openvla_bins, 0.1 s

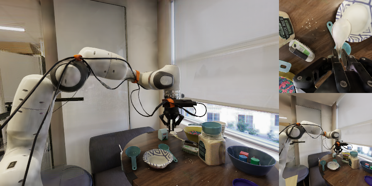R 172 202 738, 1 100 9, -100 0 3, 14. Camera 407, -2 -100 -8

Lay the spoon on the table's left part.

123 128 133 128 113 128 0
